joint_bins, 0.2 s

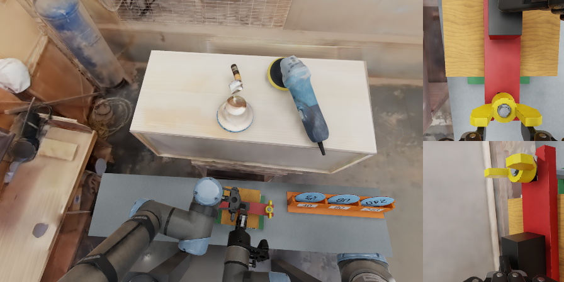R joints 7 -116 -143 -35 33 -151, 319 -1 891, 86 -13 -50, -49 8 -87, 0. L joints -102 -102 -140 -28 90 -279, 334 119 873, 0 0 -100, -100 7 0, 41. Camera 252 84 1770, 35 5 -94, 6 -100 -3

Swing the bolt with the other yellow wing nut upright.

128 131 128 125 128 128 1 127 135 130 118 128 127 121
